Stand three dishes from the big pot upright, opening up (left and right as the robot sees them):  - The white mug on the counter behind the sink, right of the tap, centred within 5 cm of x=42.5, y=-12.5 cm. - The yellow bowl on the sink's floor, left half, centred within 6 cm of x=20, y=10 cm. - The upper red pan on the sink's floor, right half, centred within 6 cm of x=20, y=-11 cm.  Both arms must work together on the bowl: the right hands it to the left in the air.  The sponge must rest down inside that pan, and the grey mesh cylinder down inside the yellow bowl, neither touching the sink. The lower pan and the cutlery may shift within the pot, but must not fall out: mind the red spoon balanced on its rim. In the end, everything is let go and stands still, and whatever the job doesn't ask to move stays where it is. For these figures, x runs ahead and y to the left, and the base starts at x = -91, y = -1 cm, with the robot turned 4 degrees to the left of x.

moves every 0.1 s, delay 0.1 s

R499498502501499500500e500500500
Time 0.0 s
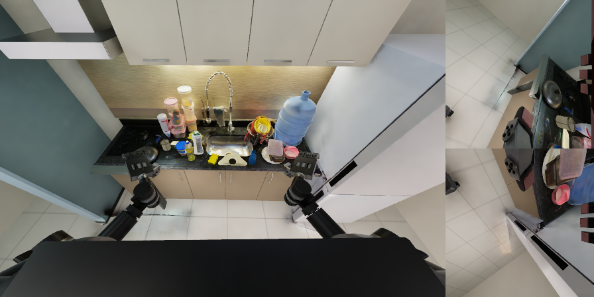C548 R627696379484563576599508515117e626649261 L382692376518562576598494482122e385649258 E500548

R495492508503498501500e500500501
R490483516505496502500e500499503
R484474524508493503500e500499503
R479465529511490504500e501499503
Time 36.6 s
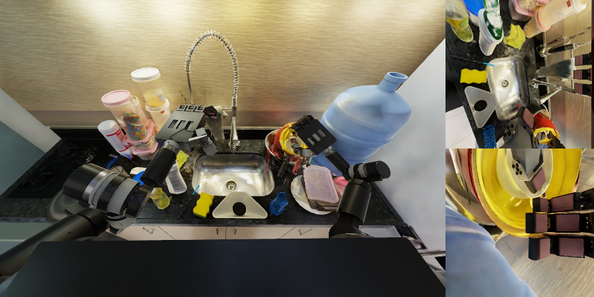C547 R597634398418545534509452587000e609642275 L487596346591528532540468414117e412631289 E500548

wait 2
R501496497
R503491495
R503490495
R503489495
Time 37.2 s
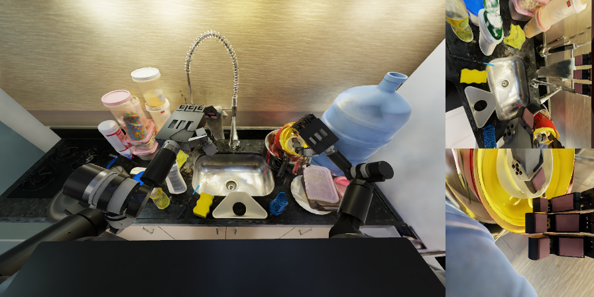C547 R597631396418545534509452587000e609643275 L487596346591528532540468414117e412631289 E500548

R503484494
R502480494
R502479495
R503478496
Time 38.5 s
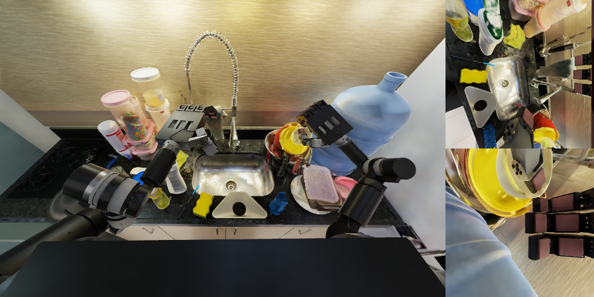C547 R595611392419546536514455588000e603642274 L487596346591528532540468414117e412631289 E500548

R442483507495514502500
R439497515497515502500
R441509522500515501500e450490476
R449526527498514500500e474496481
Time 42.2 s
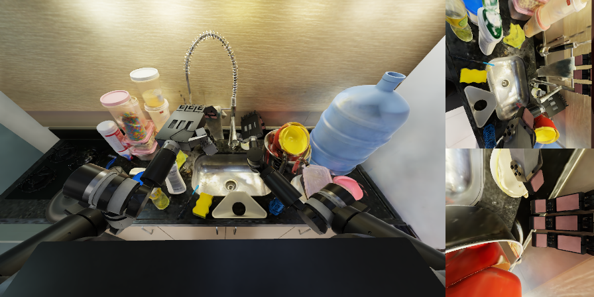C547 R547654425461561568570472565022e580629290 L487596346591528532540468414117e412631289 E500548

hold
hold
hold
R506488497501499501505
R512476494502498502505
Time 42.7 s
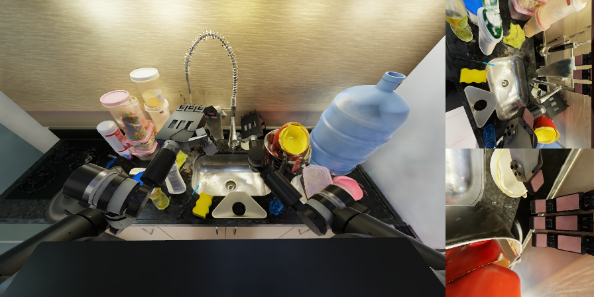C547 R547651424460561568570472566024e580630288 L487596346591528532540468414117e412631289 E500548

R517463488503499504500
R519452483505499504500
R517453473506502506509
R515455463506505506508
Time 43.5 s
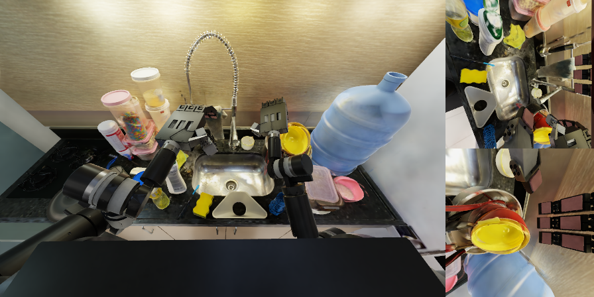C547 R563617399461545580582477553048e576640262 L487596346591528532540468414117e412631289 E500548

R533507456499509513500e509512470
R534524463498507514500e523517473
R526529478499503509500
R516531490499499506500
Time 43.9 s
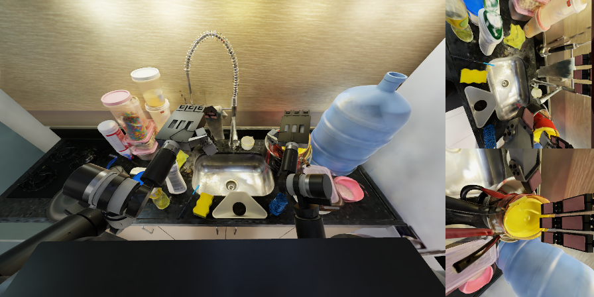C547 R578621381463538585591495542053e578645249 L487596346591528532540468414117e412631289 E500548

R509518496
R503505499e509504502
Re507503503
hold
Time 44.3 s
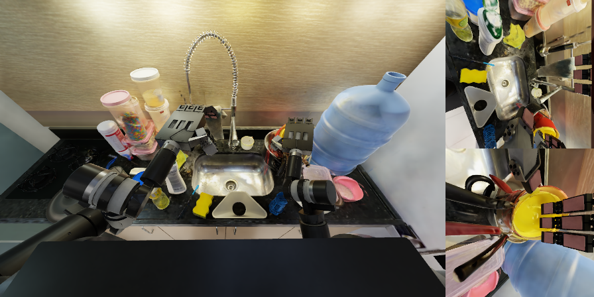C547 R581628380461538584590499543053e583647246 L487596346591528532540468414117e412631289 E500548

hold
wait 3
R498509506501501500500
R496518512502502500500
R496518512
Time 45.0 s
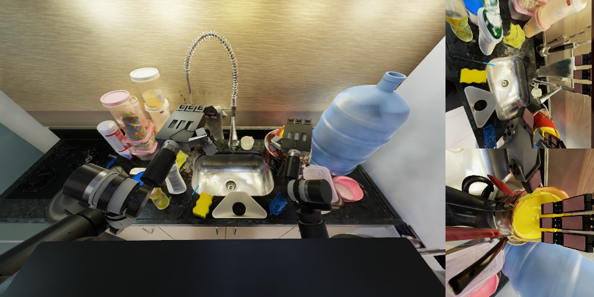C547 R580630381462536585591499542053e584648247 L487596346591528532540468414117e412631289 E500548

R496516511501501499500e515504513
R497514509e515504513
R498510507
R501505505500500499486
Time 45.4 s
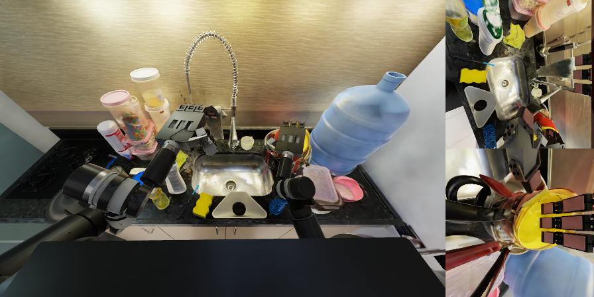C547 R578637386463535586592498540053e588648252 L487596346591528532540468414117e412631289 E500548

R503501503500500499486
R504500502500500500488
R504500502500500500486
R502500501e507502503
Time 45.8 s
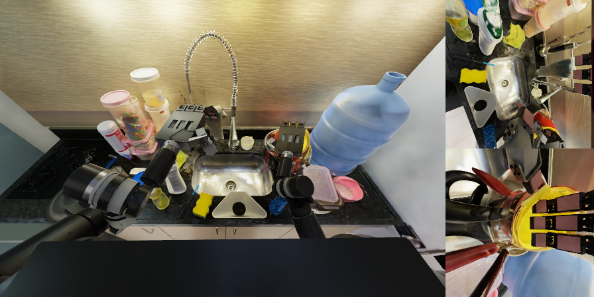C547 R579638387463536586591497540024e590649253 L487596346591528532540468414117e412631289 E500548

Re506502503
hold
hold
hold
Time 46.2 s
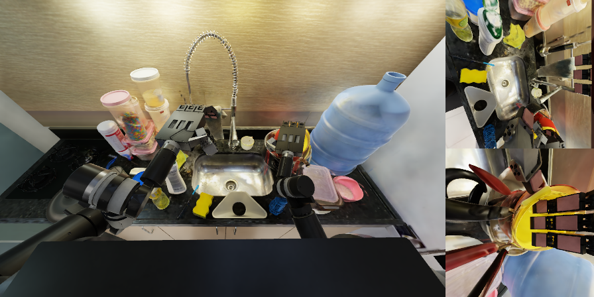C547 R580638387463536586591497540024e591649254 L487596346591528532540468414117e412631289 E500548

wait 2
R501497498
R502494496
R502493495
R502493495
R502493495
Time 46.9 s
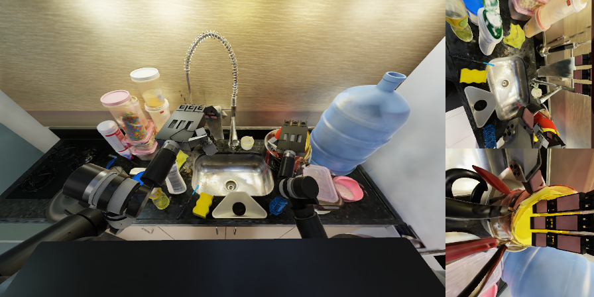C547 R581635386463536586591497540024e591649253 L487596346591528532540468414117e412631289 E500548

R502493495
R502496498500500500496e506502502
R502499501e508502504
R502499502
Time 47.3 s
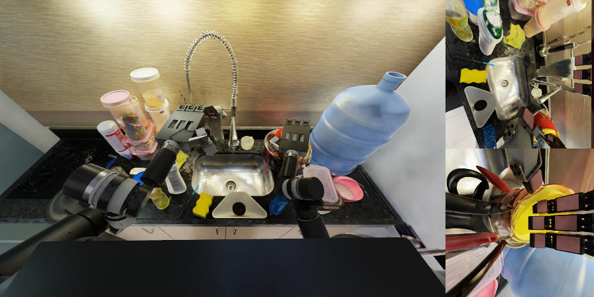C547 R582632384463536586591497540020e591649252 L487596346591528532540468414117e412631289 E500548

R503500501
R502492497
R501484493
R501482492
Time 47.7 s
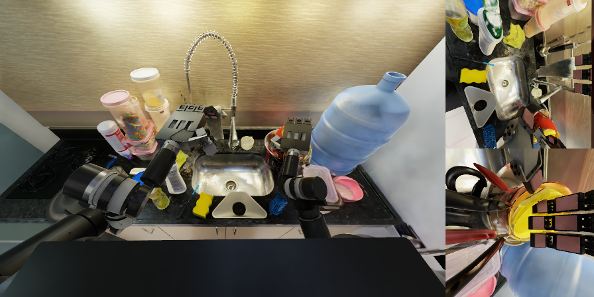C547 R583630384464536586591496540019e592649252 L487596346591528532540468414117e412631289 E500548

R501482493
R501482493500500501496
R501482493
R501482494e503500506
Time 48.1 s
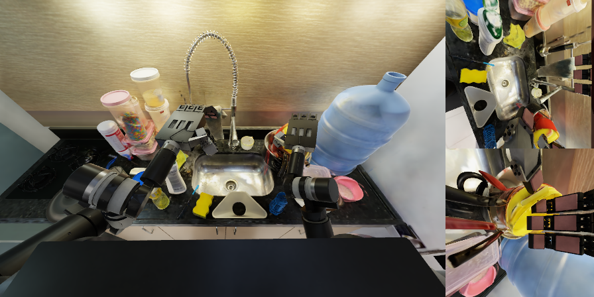C547 R583622380464536586592497540014e589649252 L487596346591528532540468414117e412631289 E500548

R501481496e505500509
R500479497501499500495
R500480498501499500495
R501480498500500501496
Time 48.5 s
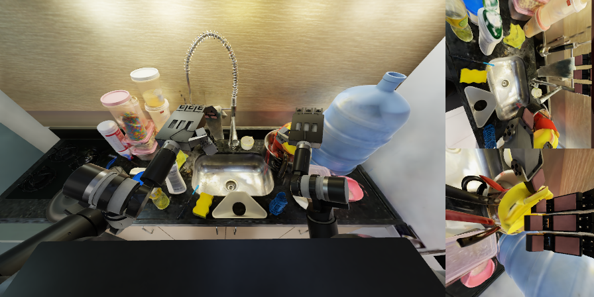C547 R584613378463536586591496541007e589648255 L487596346591528532540468414117e412631289 E500548

R501480498500500501495
R500489500
R500498500
hold
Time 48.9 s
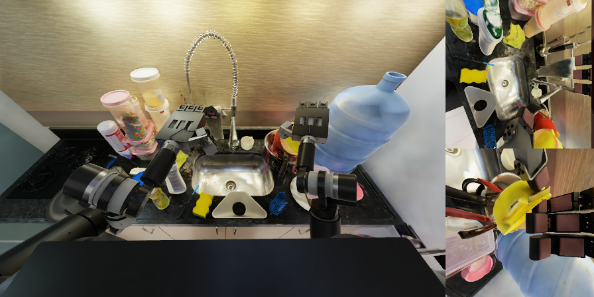C547 R584607378463536586591497541000e588647258 L487596346591528532540468414117e412631289 E500548

hold
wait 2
R493488489505496499500 L499496500503502497500
R487475478510491498500 L498492501507504494500
R481469468515486498500 L495490501510507492489
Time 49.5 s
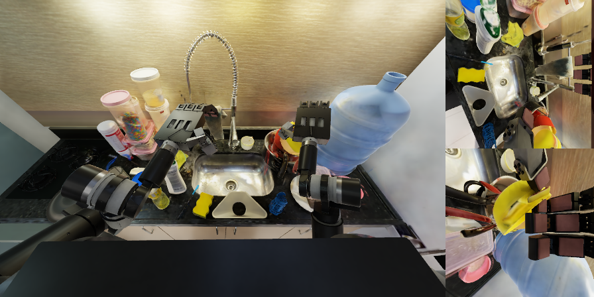C547 R582603374459531586589494545000e592648255 L487594346592523531537469412117e408632289 E500548

R475465462518482498500 L493487501513509491489e450513494
R472473463517480498500 L490487500514509491491
R471478465517478499500 L490487498513511491491
R472483468515477499500 L491487495513512492492
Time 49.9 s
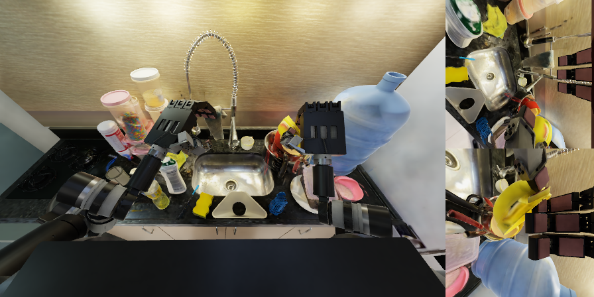C547 R570588359434509575572478566000e608653243 L485587346598503519519484403097e388637285 E500548

R473490470513477501500 L490487494513512493490e455508479
R472492471512477501500 L491486490512514494491e460505480
R471494472511476501500 L491486488511515495489
R470494473510475501500e516500500 L491486486511515497491
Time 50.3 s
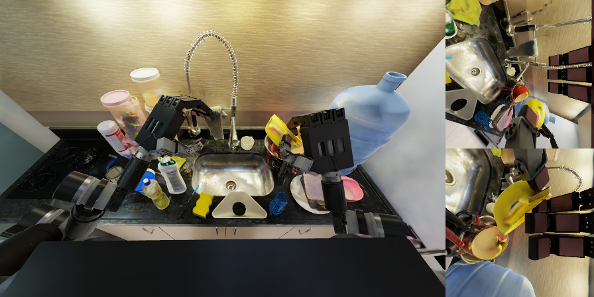C547 R556582344411494545544462582000e613652227 L482579341599490495495503400078e368639279 E500548

R470496474509475500500 L492485483511516498489
R469495472508474499500 L493485480511517499492e476491499
R469495472506474499500 L494485478510517500490e480488505
R469494471505473498500 L496485475509518501500
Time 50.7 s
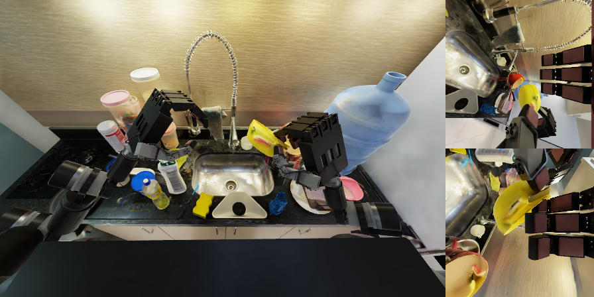C547 R541579331401489504509452587000e622652233 L480572331594490467469521407058e356635278 E500548

R469493469504473497500 L497486473510518502500
R469491468504473495500 L498487471509517503493
R470490467502473494500 L499487469509517505493
R471488465501474493500e507487555 L501487467509518506500e488466530
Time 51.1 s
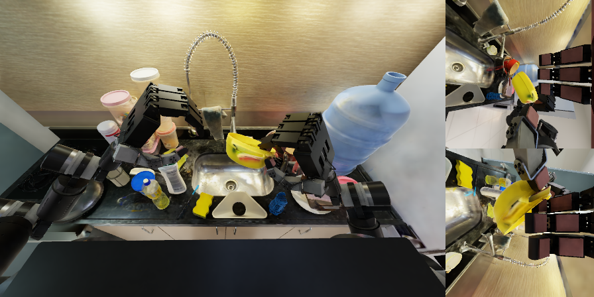C547 R528575316408495461469448580000e631650254 L479566317580500441443531423051e349625285 E500548

R471486464501474492500e499483557 L503488466509518506495
R472483463500475491500 L505490466509516506492
R473482461499475490500 L506492466509515505500
R479485468500480492500 L506494472507512504500
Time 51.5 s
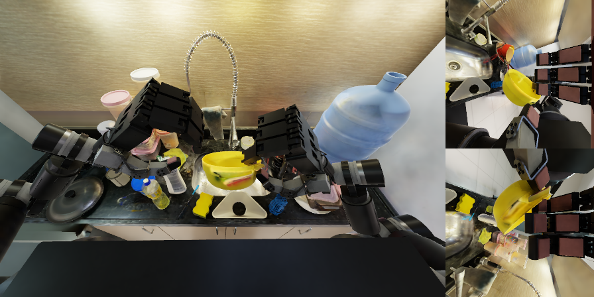C547 R515569298432504427433456560000e632641279 L481561302561516422423533446044e346612297 E500548

R484487476500486494500 L506496479505508503500
R492493488500493496500 L503498489503504502500
R498499498 L501499498
hold
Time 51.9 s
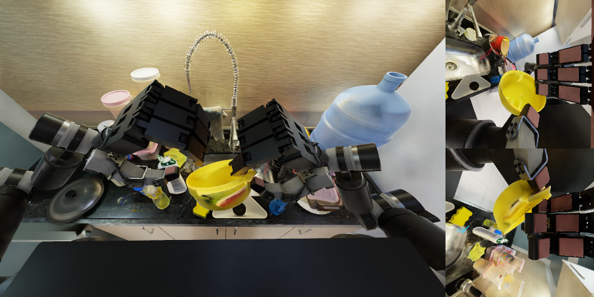C547 R510565290447509416420462547000e630632294 L483560294552523417416533456044e349606303 E500548

hold
hold
L502509496498501499500
L503517492497501498500
L504518491496501498500
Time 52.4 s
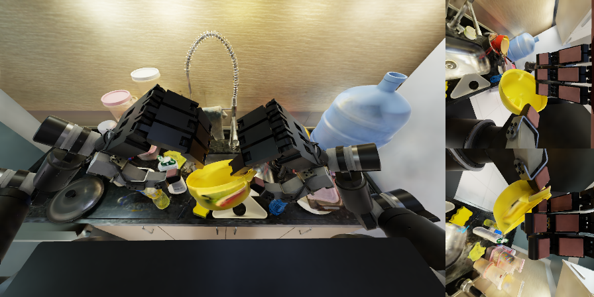C547 R510565290446509416420462547000e630632294 L483562293551521417416533456044e349609302 E500548

L504517491497501498500
L503514491
L503512492
L503511493
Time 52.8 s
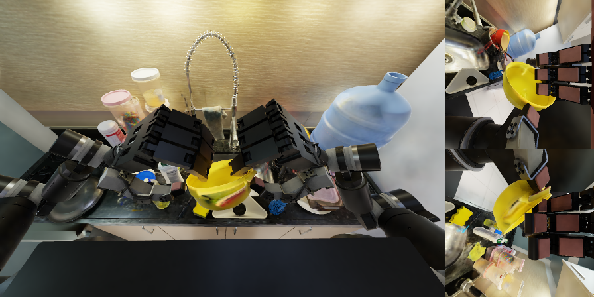C547 R510565290446509416420462547000e630632294 L485569290551518416417534456044e351616297 E500548

L503510492
L503506496499500500485
L503502500499500500485
L503501501500500500488
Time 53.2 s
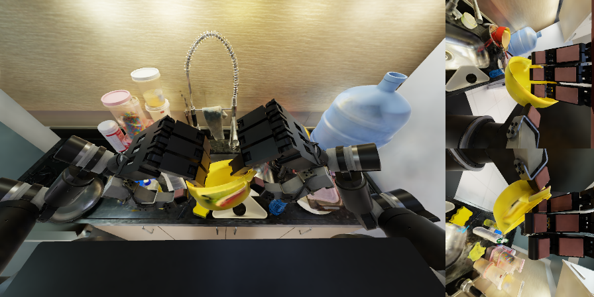C547 R510565290446509416420462547000e630632294 L486572287551517416417533456028e352619295 E500548

L503501501500500500485
hold
hold
hold
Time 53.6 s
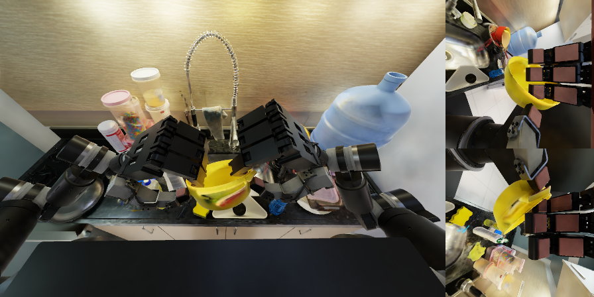C547 R510565290446509416420462547000e630632294 L487572288551517416417533456015e353619295 E500548

hold
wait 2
R503498499500500500531 L500500500500500500486
R506497498500500500531 L500500500500500500486
R508496499500500500521
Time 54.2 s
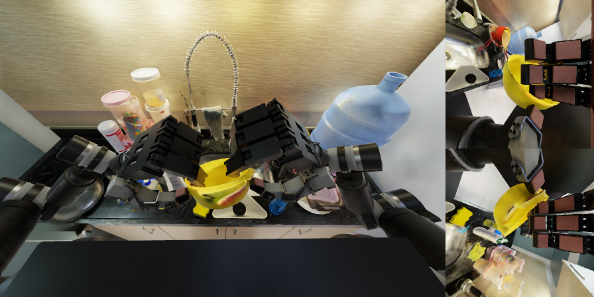C547 R511564290447509416420462547027e631632294 L487572288551517416417533456000e353619295 E500548

R509495499500500500508
R506490503500500501505
R504486507
R506481508
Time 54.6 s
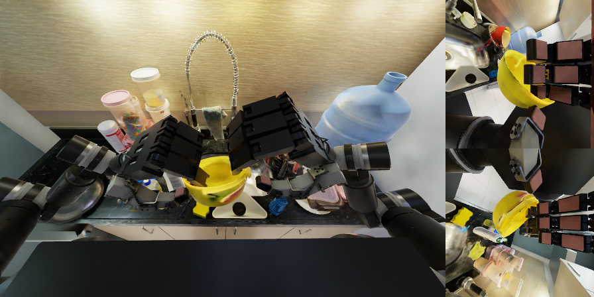C547 R514561290447508416420462547045e633630295 L487572288551517416417533456000e353619295 E500548

R508478508
R514479505
R519480502e508492505
R511489501e501498501
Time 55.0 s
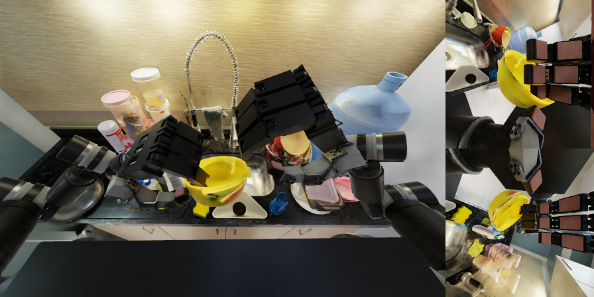C547 R519551293447508416420462547044e636625300 L487572288551517416417533456000e353619295 E500548

R502498501
hold
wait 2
R509508512498507501494 L502514510499494502500
R517516524496514502494 L505527520498487504500
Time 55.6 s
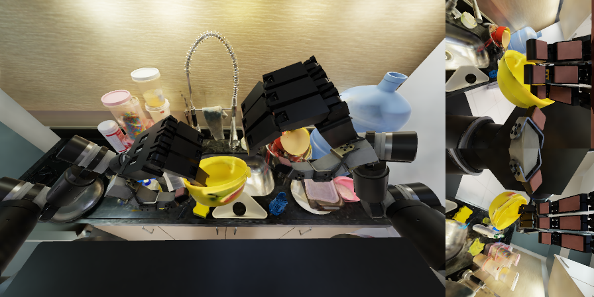C547 R521550294445507417421462549041e638625298 L487573289553517417417533454000e352620294 E500548

R524525533494519502500 L506539528497482505500
R529530539493523503500 L507546533497478506500
R529532541492524503500e518528439 L508548533497477506500
R528532541491524503500 L508549532497478507500
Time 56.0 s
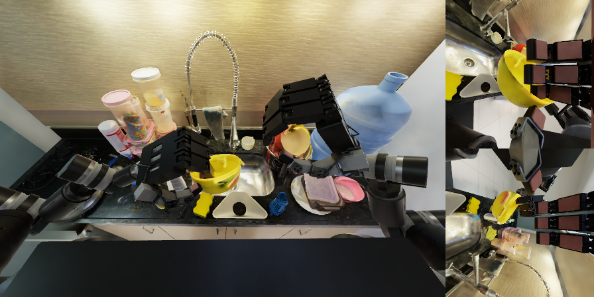C547 R532560310422498438443464574038e649635280 L490590303574519436433525430000e348625286 E500548

R528533540491524503500 L508548531496478507500
R527533539490524502500 L507547531496478507500
R526533539490524502500 L507548532496479508500
R525533538490524502500 L507547532496480509500
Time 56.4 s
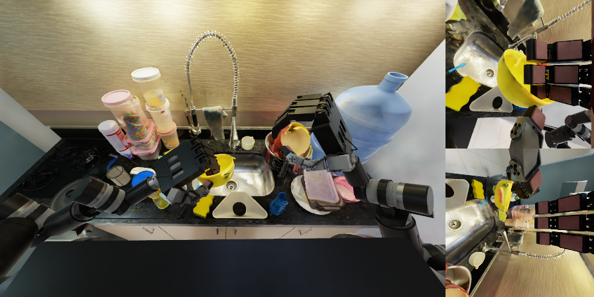C547 R544574329404489473477474594038e652642258 L493612318590526465460514409000e352632280 E500548

R524532538490524502500 L507546533494481509500
R523533537490524501500 L506546534494482509500e535522487
R522532536489524501500 L506545534494483510500e539523484
R520530535490523501500 L506546533492483509500
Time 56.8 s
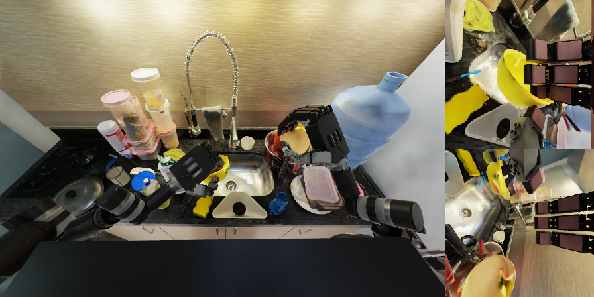C547 R555588347402486515516489598038e651645249 L495633335592539491489503401000e364639278 E500548

R520529534490523502500e459517494 L506546532493484509500
R519529534490523502500e447518495 L505548531493485510500
R518528534489523502500 L505549528494486511500
R518528534489524502500 L504551527495487511500
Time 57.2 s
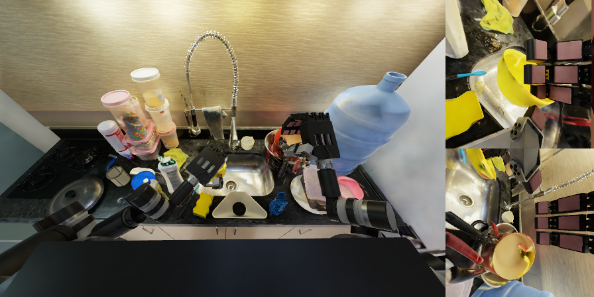C547 R565602363415490552552504585038e634650248 L496654350584553509515493401000e382644275 E500548

R516526533490524502500 L504553523496488511500e547509481
R516526532489523501500 L504554520496488512500e550507477
R515524531489522501500 L505549513496490509500
R514523530490523501500e436487522 L504541510498493508500
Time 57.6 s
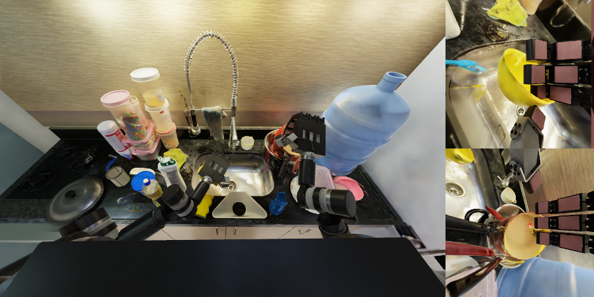C547 R573613377437499578577516562038e610652252 L496675360572566519533491406000e400646270 E500548

R510517523492518501500e451486521 L502531507499495507500
R506513517494513501500 L502523504500496505500e524498489
R503506510497507500500 L501518503500497504500e521499488
R498499503 L501514501499498502500
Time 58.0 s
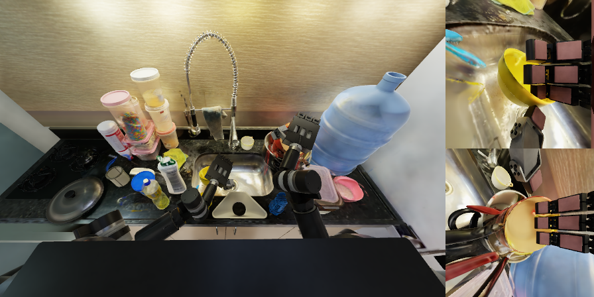C547 R579621388463510592591523534038e589647261 L497690364563574524543493410000e414645266 E500548

L501510501500499502500
Re508501504 L501508501
Re509502505 L501506501500499501500
L500506501e510499494
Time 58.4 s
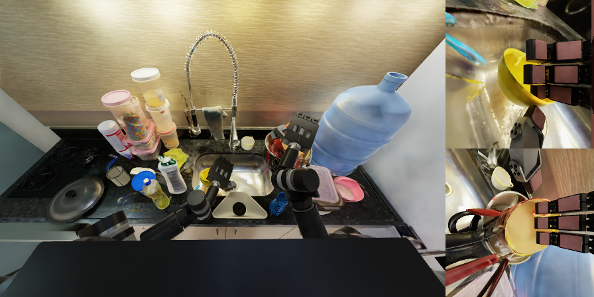C547 R578621388464511593591523533038e589646263 L497695365560576525545494411000e418644265 E500548

L501506501500499501500e510499493
L500507500
L501505500500499502500
L500505501
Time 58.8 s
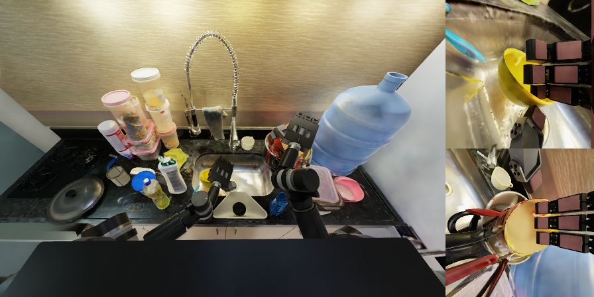C547 R578621388464511593591523533038e590646263 L497697365559577526546495412000e421643264 E500548

Re508501504 L501505501
Re508501504 L500506501500499501500
L500505500
L501504500
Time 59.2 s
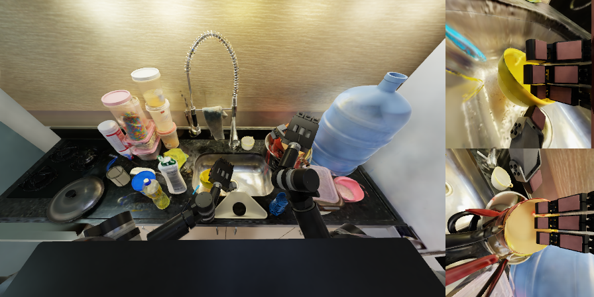C547 R578621388464511593591523533038e591646264 L497700366557578527547495412000e424642264 E500548

L500502500500500501528e505499496
L500500500500500501528e504500495
L500501499500500500510
hold
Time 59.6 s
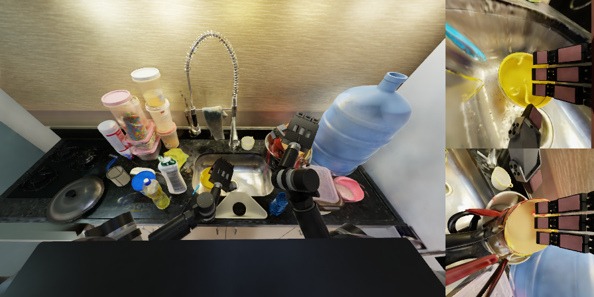C547 R578621388464511593591523533038e591646264 L497700366556578527548496412030e425642264 E500548

hold
hold
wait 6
R500509504 L500497500500500500511
R500518509501499500500 L500494500500500500511
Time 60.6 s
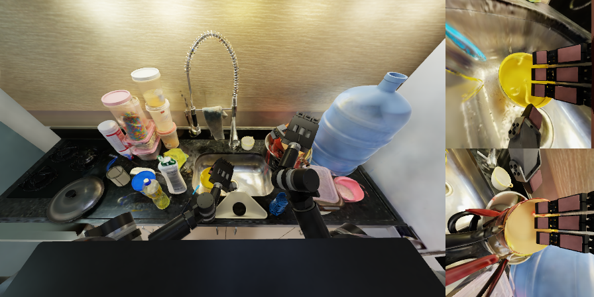C547 R578622388463511592591523533038e592646265 L497700366556578527547496412033e425642263 E500548

R500519510 L500489500
R501518509 L500484500
R500515508 L500480500
R499512508 L499478499
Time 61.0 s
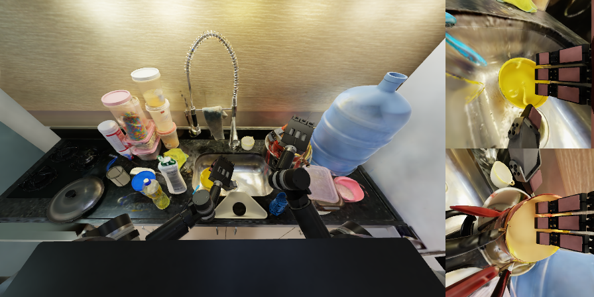C547 R578630392463510592591523534038e594647266 L497694366556578527547497412040e423643262 E500548

R498510507 L492466494501499498500
R498509506 L485454490
R499509506 L483449490501499497500e473507506
R499509507 L482445491502499495500e470504517
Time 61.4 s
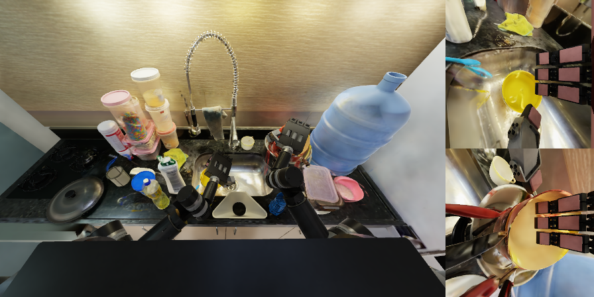C547 R577634395463510592591523534038e595646267 L493677363557577529548497412040e418646260 E500548

R500505504501498498487 L481442494504500496500
R501501501502497497487 L482442494504500495500
R502501500502497496491 L482442495503500493500e476496524
R502500501502497496489 L481442497504500491500e474492533
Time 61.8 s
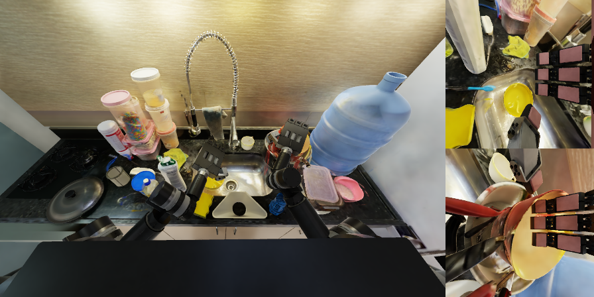C547 R577636397460509591591519538018e597647268 L485651359562571532549497413040e408647265 E500548

R502500501502497496490 L478441501506500491500
R502501501502497496488 L478442501505500490500
R502501500501498498500 L476444502506501487500e470488528
L473445503507501485500e462485531
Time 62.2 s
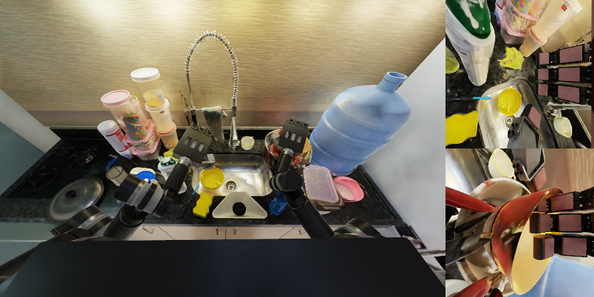C547 R578636397457509590590513542000e602648267 L476626358573558537548496412040e397644274 E500548

L464447505509500486500
L460452504510501483500
L452464501510501482508e440501485
L443475499509501483508e446512456
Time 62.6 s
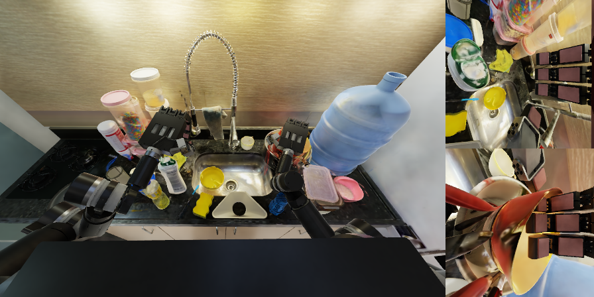C547 R578636397456509589590513543000e603648267 L460603359586531541544496410043e379642276 E500548

L439488496508500486506
L435503492505499487500
L437514488502499490505
L438520486500498493500
